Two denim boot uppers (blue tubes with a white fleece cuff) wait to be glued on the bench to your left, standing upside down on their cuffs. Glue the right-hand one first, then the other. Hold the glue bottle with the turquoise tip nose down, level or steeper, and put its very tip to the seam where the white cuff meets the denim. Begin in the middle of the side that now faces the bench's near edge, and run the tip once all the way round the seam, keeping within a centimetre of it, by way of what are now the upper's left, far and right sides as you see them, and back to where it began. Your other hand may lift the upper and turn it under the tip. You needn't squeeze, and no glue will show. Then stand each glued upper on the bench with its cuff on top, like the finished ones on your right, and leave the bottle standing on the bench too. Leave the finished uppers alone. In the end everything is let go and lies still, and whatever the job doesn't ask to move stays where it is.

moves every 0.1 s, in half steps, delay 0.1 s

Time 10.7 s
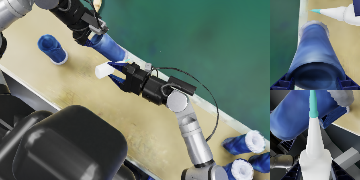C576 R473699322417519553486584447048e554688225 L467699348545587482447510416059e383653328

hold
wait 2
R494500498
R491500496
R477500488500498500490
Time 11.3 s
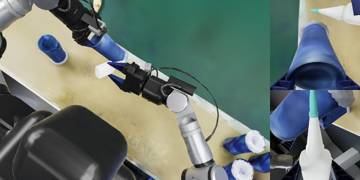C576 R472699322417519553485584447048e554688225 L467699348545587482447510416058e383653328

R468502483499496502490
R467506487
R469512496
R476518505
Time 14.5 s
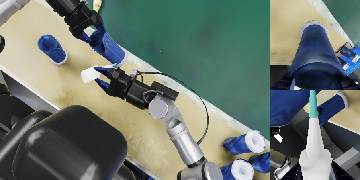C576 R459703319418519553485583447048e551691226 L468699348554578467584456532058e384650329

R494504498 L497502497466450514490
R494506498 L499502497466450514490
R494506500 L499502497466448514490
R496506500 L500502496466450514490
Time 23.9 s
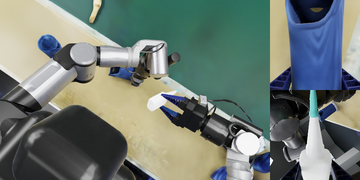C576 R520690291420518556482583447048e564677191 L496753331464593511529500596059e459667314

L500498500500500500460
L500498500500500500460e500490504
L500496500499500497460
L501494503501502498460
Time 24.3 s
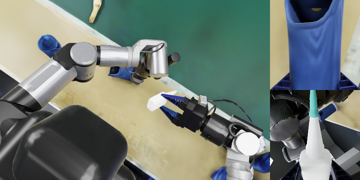C576 R520690291420518556482583447048e564677191 L496752331464593511529500596053e458666314

L509476495495502491490
L518458488490502483490
L532438485480502464490
L546430477473506448490
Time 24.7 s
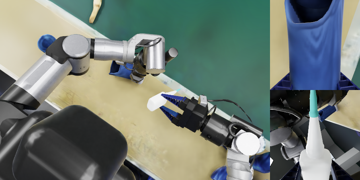C576 R520690291420518556482583447048e564677191 L499746331473596507530502595053e452663320

L549428475472506441490e392478560
L552430467471506439490e396492544
L549442470471506439490
L549456470472506437490
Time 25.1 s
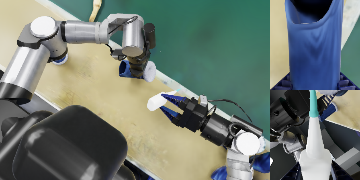C576 R520690291420518556482583447048e564677191 L511730327521597486536506593053e429661331

L549478470472504437490
L548492472473504438490
L544500472473502439490
L545500473473500438490
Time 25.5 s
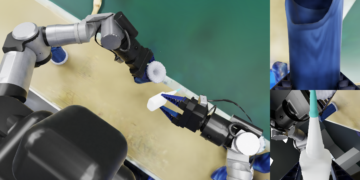C576 R520690291420518556482583447048e564677191 L521726322556577470543503590053e416671330

L543504479475500445490e483602441
L536508485478498452490e504594437
L525512493483496467490
L512524496489496485490
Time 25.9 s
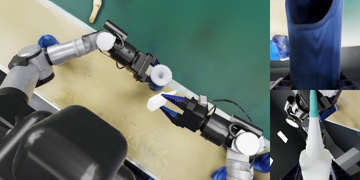C576 R520690291420518556482583447048e564677191 L529727317581544460545499589053e412689320

L504522500494498493490
L501522496
L501514498
L501506496
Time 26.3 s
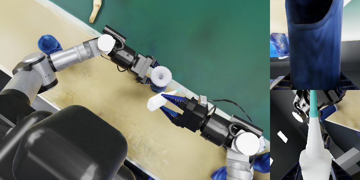C576 R520690291420518556482583447048e564677191 L530731318582541460544499590053e414693316

hold
hold
hold
hold
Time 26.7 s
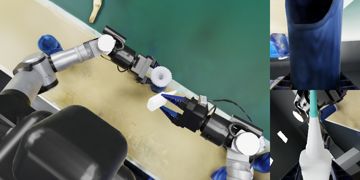C576 R520690291420518556482583447048e564677191 L530731318582541460544499590053e414694316

hold
hold
hold
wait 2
L500500500500500500540
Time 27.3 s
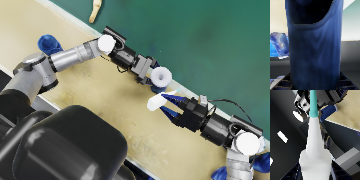C576 R520690291420518556482583447048e564677191 L530731317582540460544500590053e414694316

L500500500500500500540
L500500500500500500540
L500500500500500500525
L491492505500500500510
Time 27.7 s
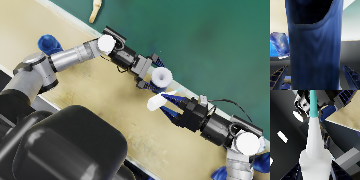C576 R520690291420518556482583447048e564677191 L530731317582540460544500590100e413693316

L481486510
L454466523
L436448530
L432430535499498504500
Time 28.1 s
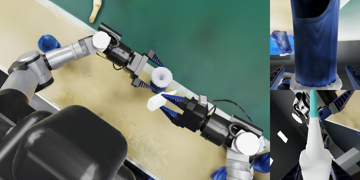C576 R520690291420518556482583447048e564677191 L524727320582540460544500590103e408691318

L436422530497498507500
L456428519491488522500
L472440510484478539500
L465456505483472547500
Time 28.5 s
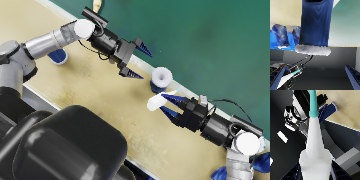C576 R520690291420518556482583447048e564677191 L512713327579548463535513593103e397681323

L470476505491480533500
L458486507489476539500
L417494523480458555500e461420512
L383494535485448559500e447410502
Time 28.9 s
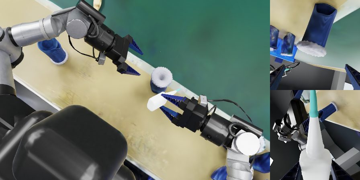C576 R520690291420518556482583447048e564677191 L501709330565571474500535594103e389663328

L369502536488442558500
L367500537491440555500
L365500540496436552500
L363502540501434550500
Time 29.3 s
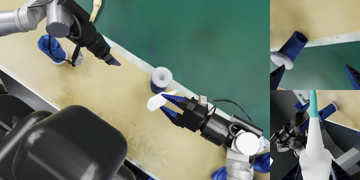C576 R520690291420518556482583447048e564677191 L472710339539591491444532576103e379646326

L364500538505434545500
L364502538509432542500
L365502540511444532500
L368500539510458523500
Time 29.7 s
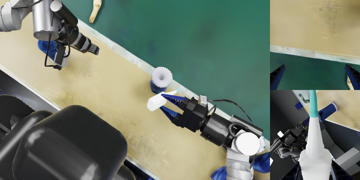C576 R520690291420518556482583447048e564677191 L448710346514599506411510545103e373634321

L363504540507476514500
L364504538504492506500
L372504535500494504500
L383504533500494504500
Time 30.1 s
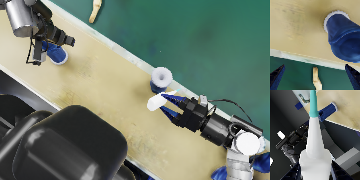C576 R520690291420518556482583447048e564677191 L421711354505599512406501533103e366619309

L422504522e504456469
L452502513e507472483
L481500505
L492498503
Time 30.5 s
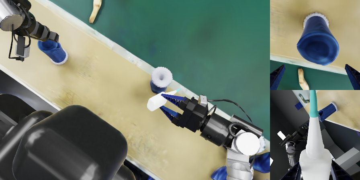C576 R520690291420518556482583447048e564677191 L407711358504599512405500531103e366610303

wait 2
L498504499
L497510497497500501500
L497524492492500503500
L496536490488500504500
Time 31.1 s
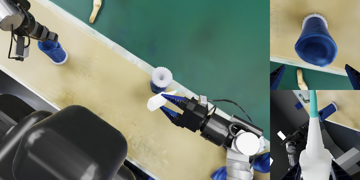C576 R520690291420518556482583447048e564677191 L407714357503600509405500531103e366613304

L499540493488500504500
L499540497488500504500
L500540500492500503500
L499538504495500502500
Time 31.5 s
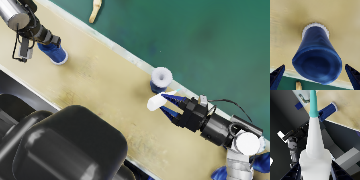C576 R520690291420518556482583447048e564677191 L407721356501600502405500531103e365619309

L498526499
L497516501
L497508501
hold
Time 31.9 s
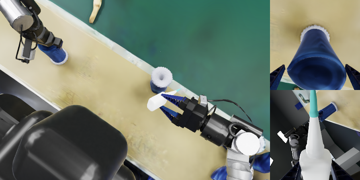C576 R520690291420518556482583447048e564677191 L406726356500600500405500531103e366623312

hold
hold
L499500502502500501460
L500500500502500501460
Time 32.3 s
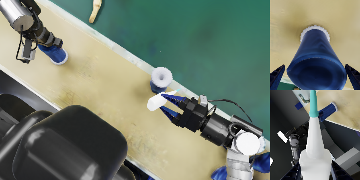C576 R520690291420518556482583447048e564677191 L406726356500600500405500531090e366624312

L501500498500500500460
R500498500 L500500500500500500460
L500500500500500500460
L500498500500500500460
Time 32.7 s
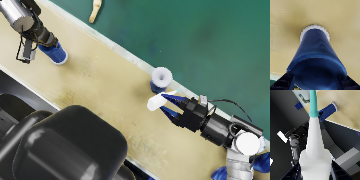C576 R520690291420518556482583447048e564677191 L406726356500600500405500531060e365623312

L500494500500500500460
L500488500500500500460
L502466501500504500490
L506446502501506498490
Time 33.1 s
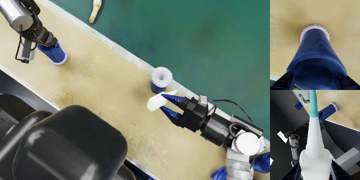C576 R520690291420518556482583447048e564677191 L406724355500600499405500532060e366622311

L516440502501526496490
L522446498500546494490
L535462499500570489490
L541476499501588487490
